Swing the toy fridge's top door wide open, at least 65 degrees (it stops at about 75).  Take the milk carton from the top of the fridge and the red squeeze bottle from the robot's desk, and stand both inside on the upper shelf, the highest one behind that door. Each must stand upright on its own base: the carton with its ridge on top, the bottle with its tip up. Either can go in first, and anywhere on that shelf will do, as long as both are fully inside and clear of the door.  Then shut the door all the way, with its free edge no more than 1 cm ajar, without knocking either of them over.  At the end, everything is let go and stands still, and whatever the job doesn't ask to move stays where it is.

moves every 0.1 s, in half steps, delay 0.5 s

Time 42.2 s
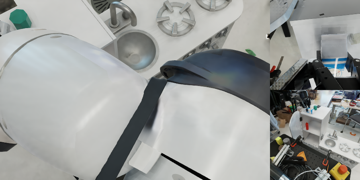C570 R442687333532593518449501586038e513581258

R505502495
R505502495
R505502495
R505502495
R505502495
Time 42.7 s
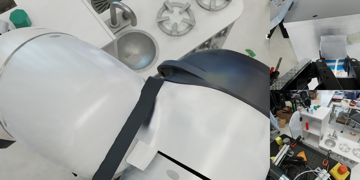C570 R441688334531593518450500587033e513581259

R505502495
R505502495
R505502495
R505502495
R505502495
R505502495
R505470495
R505438495
R523412486491500513490
R544388477483500525490
R570396465473498541490
R589412458467496551490
R605432448464496556490
R609444441464494558490
R608452437467494559490
R604456436469494561490
R597464440473500560490
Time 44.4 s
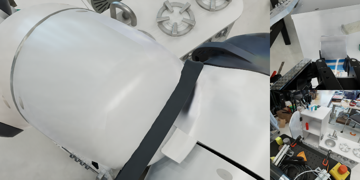C570 R443678333519598511452499588033e520571258

R590472446476504561490
R578488455481510560490
R567502461485516559490
R554518469489522556490
R545530473492528553490
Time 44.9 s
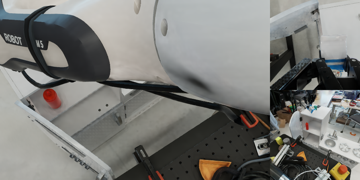C570 R459672326482598488453502588033e543552257

R533542482496534550490
R524550488497538548490
R514562497499540546490
R505570503498542544490
R492582516499542546490
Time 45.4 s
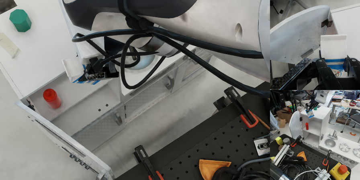C570 R472674319444580479464500593033e555546256

R482590529501544545490
R465602553503544538490
R451614571505544532490
R435614588508538523490
R420612597509534519490e434628594
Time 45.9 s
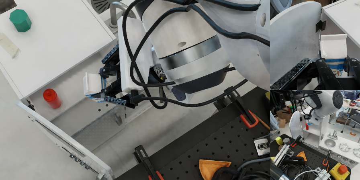C570 R477687315420560496494499600033e554549261

R414604597509528512490e441624578
R413594591509524510490
R415582584510520508490
R418576579510518506490
R433564565509512504490
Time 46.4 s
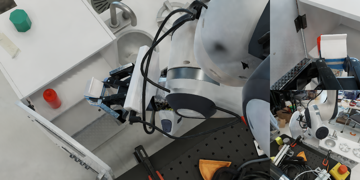C570 R474707321413545521524502597033e544564277

R447558552509506502490
R460548538508502500490e488564526
R469540532508500500490e496554526
R474524529508500500490
R481510531508500500490
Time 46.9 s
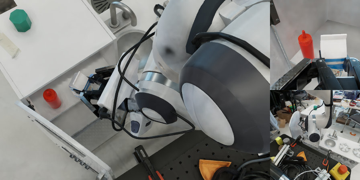C570 R462724332416541535540503592033e535581286

R487504530508500498490
R490504525508500498490
R489504523508500498490
R489504523508500498490
R493504520506500499490
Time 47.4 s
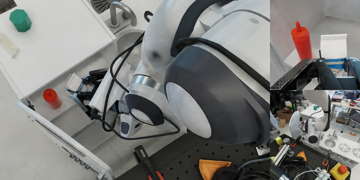C570 R458732335416540537542503591033e532591290

R495504514
R498504507
R500504502
R501504498
R503504497
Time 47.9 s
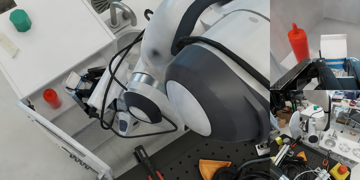C570 R457732337416539538542501591033e533592291

R503504497
R503504497500500498523
R503504497500500498523
R503504497500500498523
R500498498500500500516
R496490501500500502506
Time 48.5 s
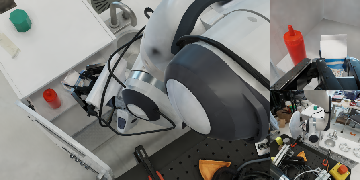C570 R456732338416538539542500591033e533593291

R495486503
R494486501
R496488499
R498490499
R500490498
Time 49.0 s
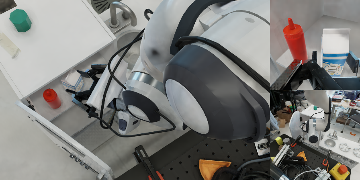C570 R457734338417540539542500591056e533594291

R500490498
R501492498
R520474487499498502500
R540456476498496500500
R561430465498492500500
R578408457500488500500
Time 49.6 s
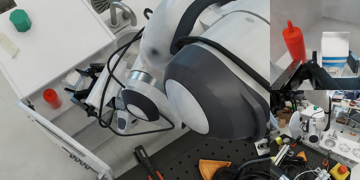C570 R456733338417540539542499591056e533593291

R580388440500476498500
R578376424497468497500e572370456
R571368411495460495500e574366439
R567368404494456491500
R563368401493456481490
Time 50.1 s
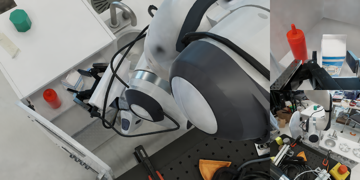C570 R460729336417540538541499591056e535588290

R556368400494456475490
R545370405497458464480
R536374409499458455488
R527380413502462448478
R519386417503464446487
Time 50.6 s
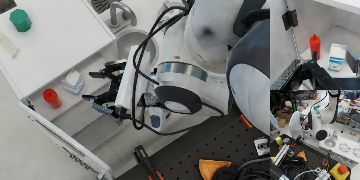C570 R471709325412543520521498598055e545568282

R516394422505468445475
R518400428505470445486
R520416438505474452479
R522430447504478458489
R523460466503488470492
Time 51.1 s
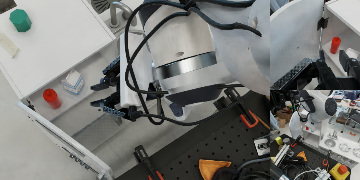C570 R477688311423564497493497600027e556548260

R522484478500494484500
R519504485498498490500
R516512488496498493500
R512512491494498493500
R509510494497498495500
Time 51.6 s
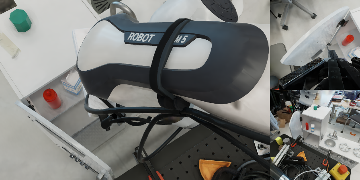C570 R477670300447584487473498596000e566540240

R505508495
R503506495
R501504498
hold
hold
